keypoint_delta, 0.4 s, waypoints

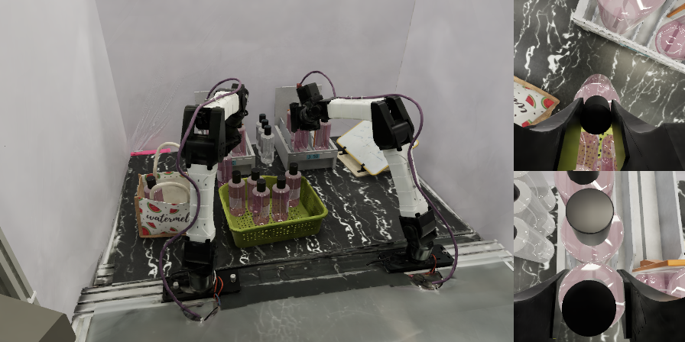R 170 600 1249, -12 50 86, 99 -1 14, 51. L -118 601 1077, -38 79 48, 82 4 58, 27. Camera 776, 0 54 84, 100 0 0

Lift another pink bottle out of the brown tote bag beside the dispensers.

R500502500541502505459502494 L504502499475492491519495522
